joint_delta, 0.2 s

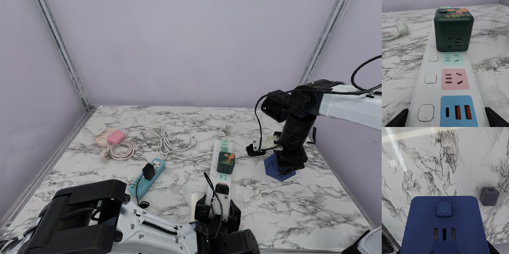R joints 28 92 79 -79 5 -53, 249 -285 141, 1 -9 -100, 99 -16 3, 60. L joints -86 138 87 -2 -65 -50, 187 -94 28, 93 -19 -32, -21 -98 0, 78. Camera -90 1 575, 76 -1 -65, 0 -100 2

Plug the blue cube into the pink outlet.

R501461513543363509459 L500514490475539498459
